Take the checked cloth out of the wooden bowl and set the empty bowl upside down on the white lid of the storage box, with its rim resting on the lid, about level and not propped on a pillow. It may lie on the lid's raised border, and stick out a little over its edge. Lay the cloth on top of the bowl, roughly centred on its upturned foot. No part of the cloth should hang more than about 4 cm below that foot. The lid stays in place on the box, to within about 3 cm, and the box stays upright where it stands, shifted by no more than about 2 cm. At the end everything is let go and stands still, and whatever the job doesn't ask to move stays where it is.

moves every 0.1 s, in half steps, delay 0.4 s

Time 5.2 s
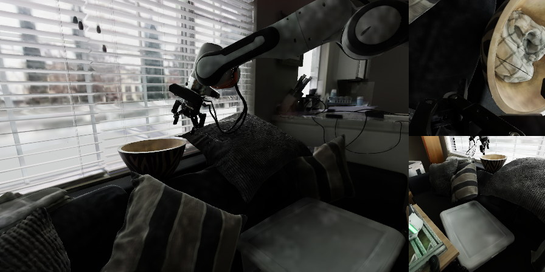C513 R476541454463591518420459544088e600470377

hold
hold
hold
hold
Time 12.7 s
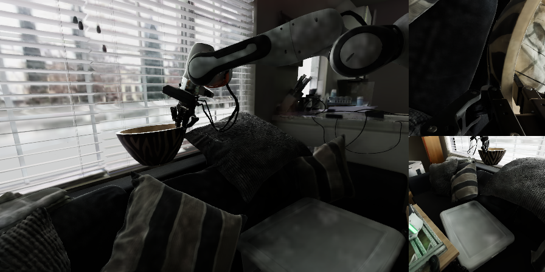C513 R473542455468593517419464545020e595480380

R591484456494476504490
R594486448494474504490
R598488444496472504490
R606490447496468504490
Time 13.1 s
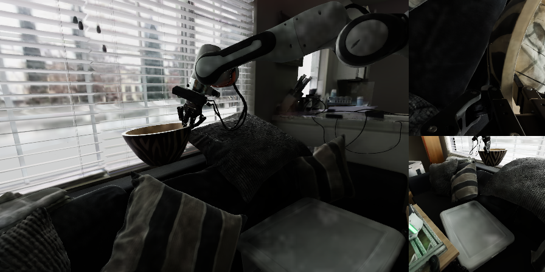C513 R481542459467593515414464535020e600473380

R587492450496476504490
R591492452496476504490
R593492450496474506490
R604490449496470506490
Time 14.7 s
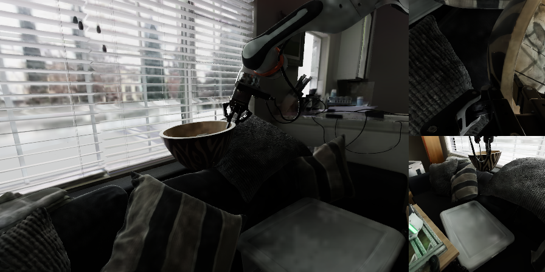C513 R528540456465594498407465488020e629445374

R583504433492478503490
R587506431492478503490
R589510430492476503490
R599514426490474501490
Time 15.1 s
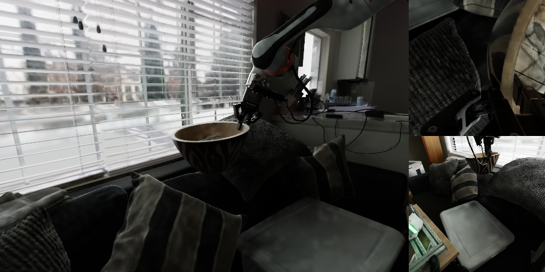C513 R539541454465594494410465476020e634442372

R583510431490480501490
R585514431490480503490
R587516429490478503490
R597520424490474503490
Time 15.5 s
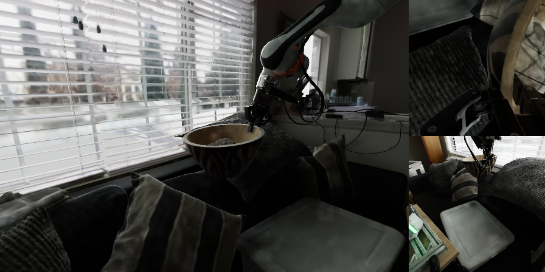C513 R550544452467594490413466464020e638440369

R579514429490480503490
R581516425490480503490
R583520423490478505490
R593526420488476503490
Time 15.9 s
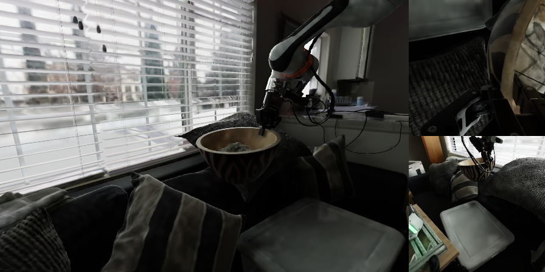C513 R561547450469594487418467454020e642438367

R577518425488482503490
R577522425488482503490
R579526423488480503490
R587534420488476503490
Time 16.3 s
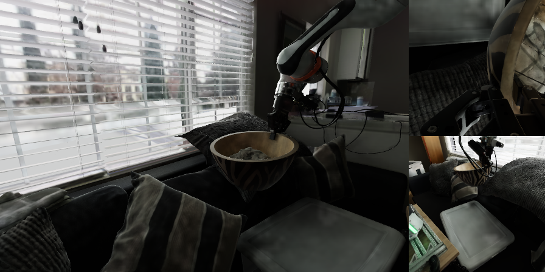C513 R571551447471594484423467445020e644437365

R573526423488482503490
R573532423490482503490
R573538425490480501490
R579548423490478501490
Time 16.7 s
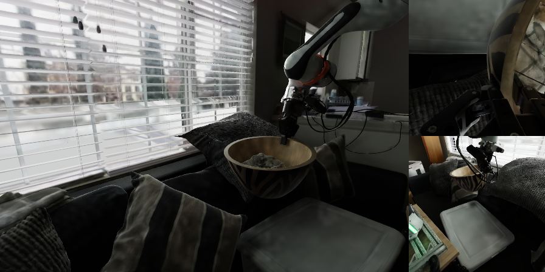C513 R581556444473594480429467437020e646436364

R567538430492484501490
R562552436492488501490
R558564438494488500490
R558578438492488499490
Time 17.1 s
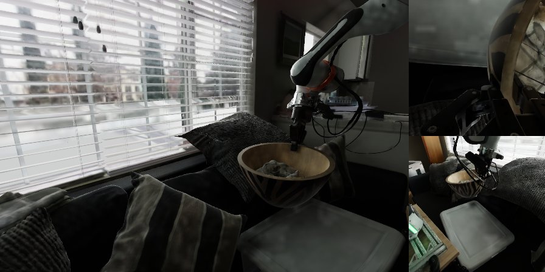C513 R590562441475594476436466431020e648436365

R546564441492490499490
R536572444490494501490
R525578448490498501490
R521590447490500503490
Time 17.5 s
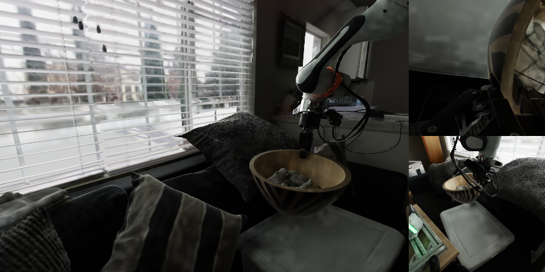C513 R598569439477594475441466427020e648436366

R517572447490500503490
R516576445490500503490
R514580445490500503490
R512588445490502503490
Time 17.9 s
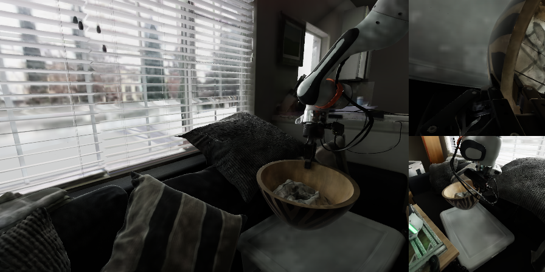C513 R602580437479594475444467424020e646439371

R510568445490502503490
R507570446490500501490
R505566450490500503490
R501550454490502503490
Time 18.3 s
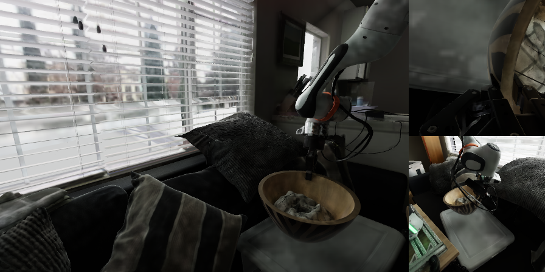C513 R604592437479594475444467424020e642443378

R501548456490502503490
R503544458490502503490
R503534456490502505490
R503530454488502505490
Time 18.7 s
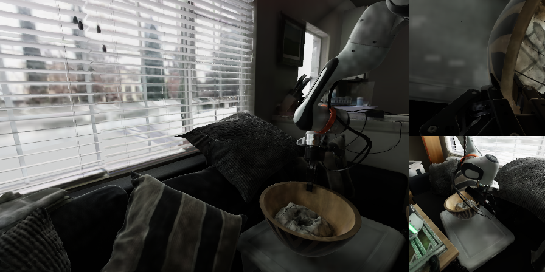C513 R605603436480595475444468424020e638448385

R503526454488500505490
R503524450490500503490
R504522446490500503490
R506524444488500503490
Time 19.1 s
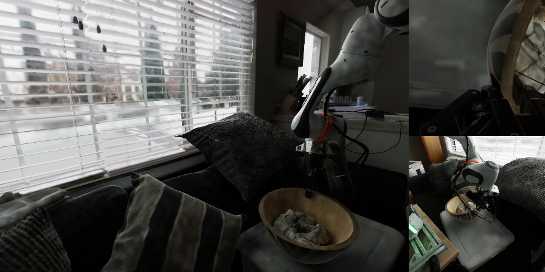C513 R605610436479595475444468424020e635452389

R506528442488500501490
R508528440488500501490
R508530438488500501490
R508532436488500501490
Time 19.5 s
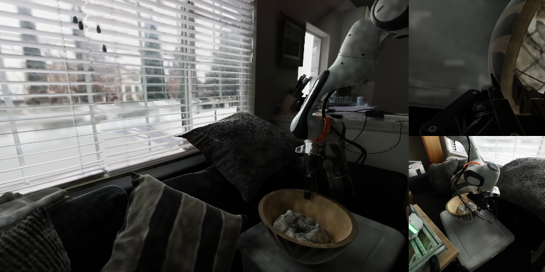C513 R604612438478594475444467424019e635453391

R510528437490500501490
R510524439490500501490
R512518439490500501490
R512518437488500501490
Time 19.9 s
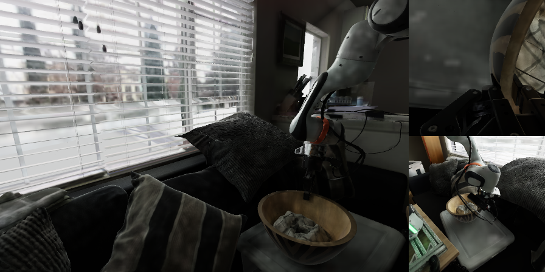C513 R604613438478594475444467424018e635455392

R512518437488500501490
R512518437488500501490
R512516439490500499490
R514512445490498499490
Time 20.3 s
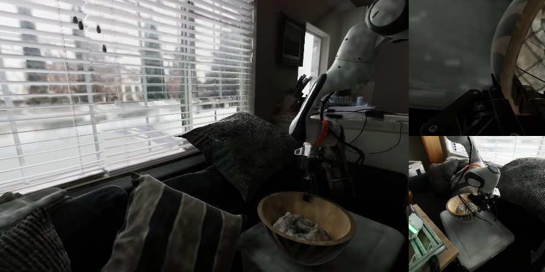C513 R604614438478594475444467424018e634455393

R511512449492498497490
R511512453492498497490
R511512455492498497490
R500500500500500500490
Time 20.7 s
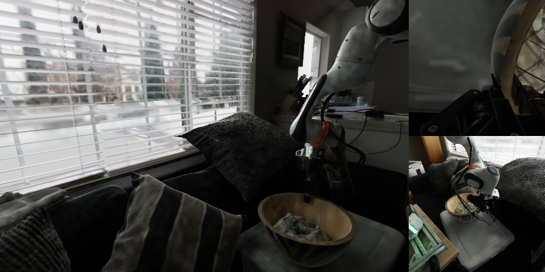C513 R604615437476594474444465425018e635456394

hold
hold
hold
R500500500500500500533
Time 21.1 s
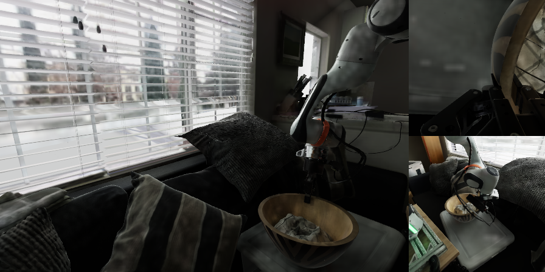C513 R604615436476594474444465425018e635455394

R500500500500500500533
R500500500500500500532
R503498510502500500523
R505496518504502500514
R503494518504502500505
R501494516
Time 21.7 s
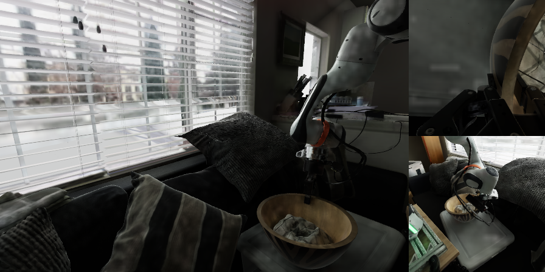C513 R603616434476593473444464425031e635455394

R499494514
R499496512
R499496508
R500498504
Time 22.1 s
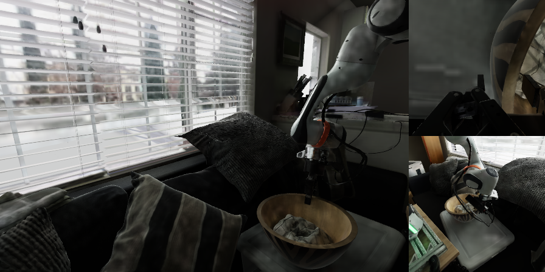C513 R604616434476593472444464426050e635456394

hold
hold
R504474502500500498515
R508450505500500498515
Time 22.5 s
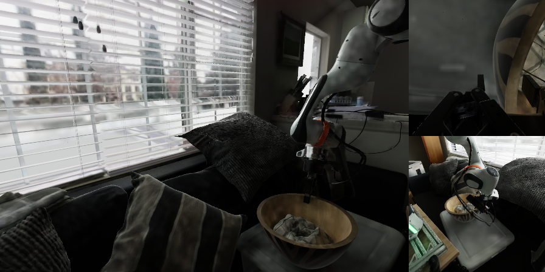C513 R604616436476593474444464425050e635456394

R505412492502498496535
R502382472500498494527
R492388437503498488523
R484406413505500486517
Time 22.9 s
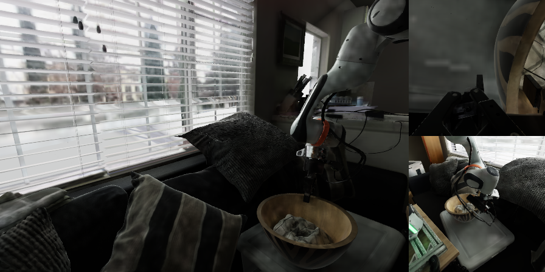C513 R604615437476594475444465425057e636454393

R479428394507500482508
R479448390509500481500
R481460395513500481500
R482468405513502483500
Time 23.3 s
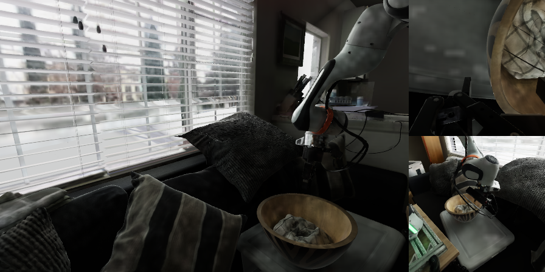C513 R602601437477595478444469423084e638447383

R491476427511502487500
R494480439509502487500
R495484450509502489500
R495486456509502489500
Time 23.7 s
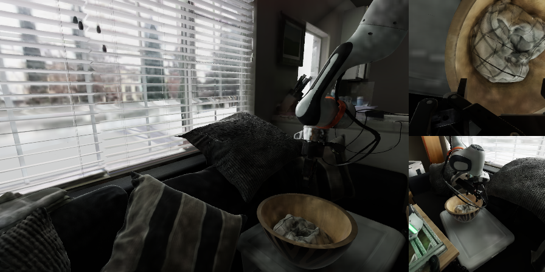C513 R596593423483597482442476422088e640440370

R495488460509502491500
R496488464507500490500
R498490470507500492500
R500490474507502492500
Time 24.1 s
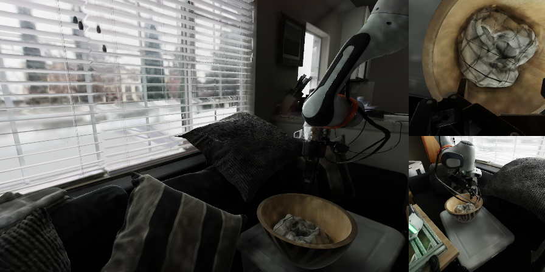C513 R593591415488598486441482421088e641437363

R500492474506502494500
R500494474506502494500
R500494476506500494500
R501496480504500494500
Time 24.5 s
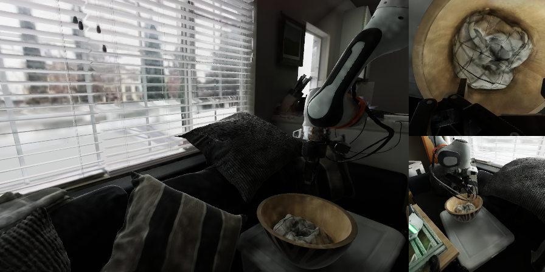C513 R591589411491599488441485421088e643436360

R503496486504500494500
R505498490
R507498492
R507498492
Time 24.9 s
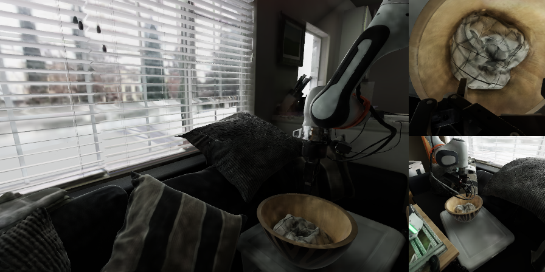C513 R590588408492599490440487421088e643435358

R507498492
R505498492
R504498494
hold
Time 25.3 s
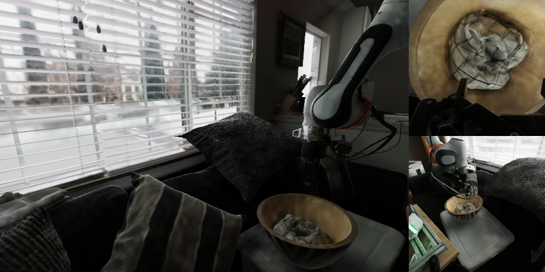C513 R590588408492599491440488421088e644435358

hold
hold
hold
R500502504
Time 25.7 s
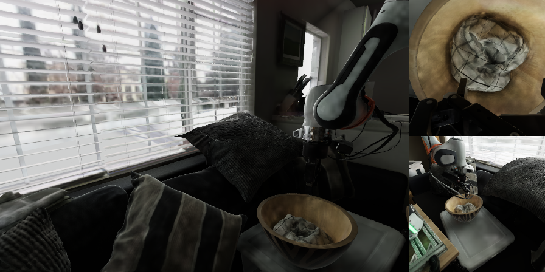C513 R590588406494599492440490420088e644435357

hold
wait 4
R494518502
R488534503502500498500
R480562505504500496500
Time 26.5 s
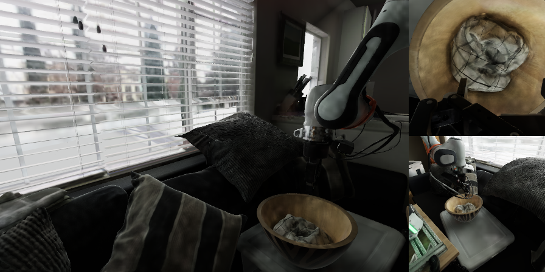C513 R590588406494599492440490421088e644435357

R472586504504500494500
R470586504502500494500
R468596504502500494500
R465602508502502494500
R469592508502502494500
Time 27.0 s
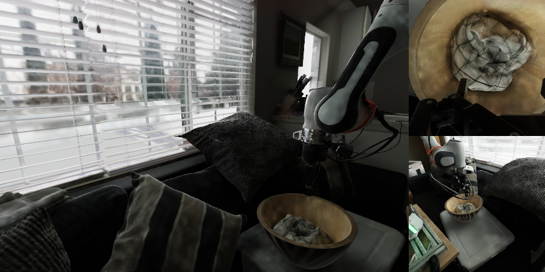C513 R589591407494600494440492420088e641436359

R477598509
R483604511
R489594511
R491588509
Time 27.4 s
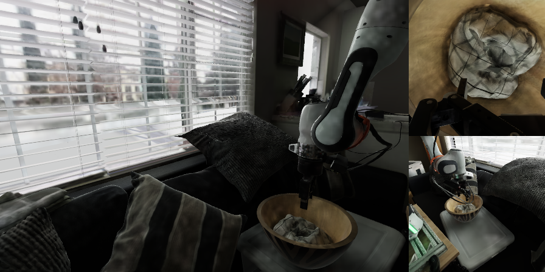C513 R586603406496600497440495420088e631442368

R491580509
R493566510
R493554510
R495538510500502500460
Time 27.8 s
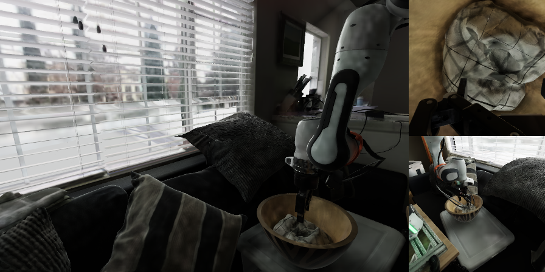C513 R585615406497600497440496420088e621450376

R495526508500500500460
R497518508500500500460
R498512506500500500460
R498512506500500498460
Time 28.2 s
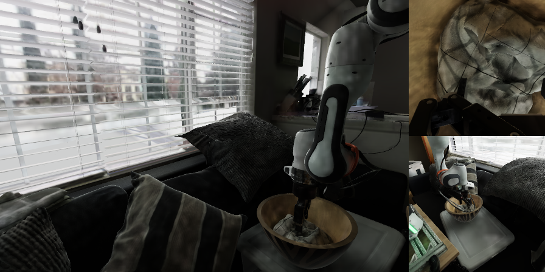C513 R584623407498600497440496420087e616456381

R500512506500500498460
R500512504498500498460
R500512502498500498462
R500512498498500498472
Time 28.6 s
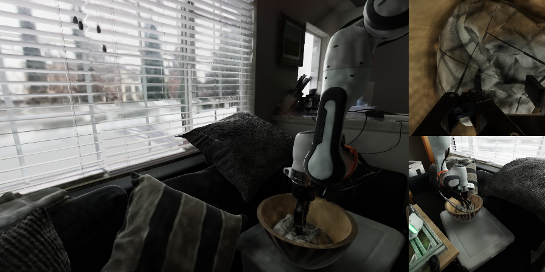C513 R584624407497600498440496420052e616458382

R500512494498498498481
R501510492498498498489
R501506492498498498489
R501506492498498498489
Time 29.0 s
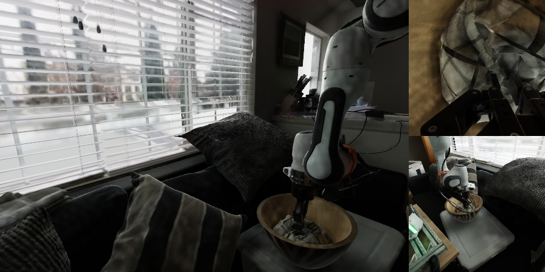C513 R584624408497600498439497421015e615458382

R501506492
R501506492
R501506492
R501506492
R501476492
R501448492
R501398492
R503352492
R505316492
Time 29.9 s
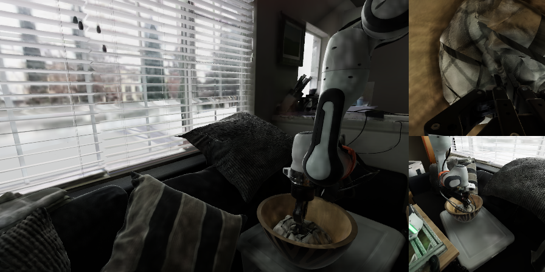C513 R584625409497600498439497421011e615458382

R513346489
R519342481
R528340478
R528328478
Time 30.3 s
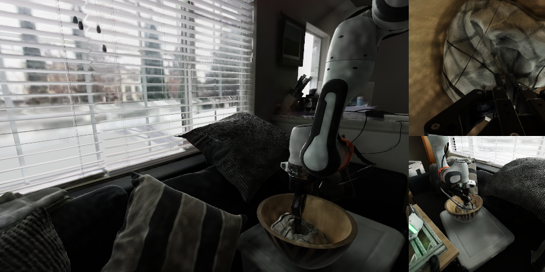C513 R582616409498600497440496420011e619452377

R525362480
R526356478
R528352476
R528386478
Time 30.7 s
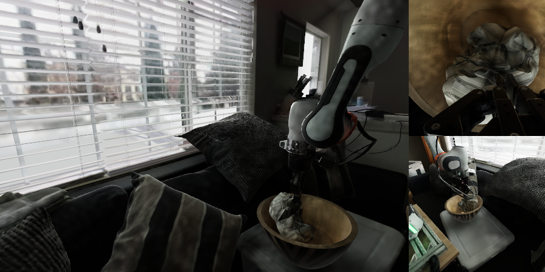C513 R581596410498600497441497419011e632440365

R523420479
R523456481
R525480482
R523490483
